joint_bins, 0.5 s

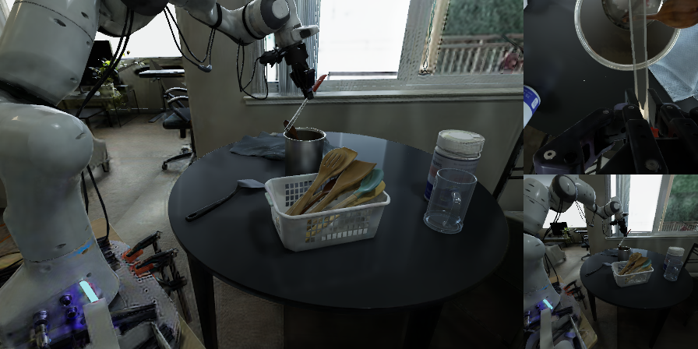R joints 26 38 -24 -71 -1 119 29, 781 61 284, 22 -25 -94, 36 92 -16, 15. Camera -1 -569 499, 59 67 -46, 74 -68 -3

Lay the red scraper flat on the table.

127 128 132 131 130 119 123 0
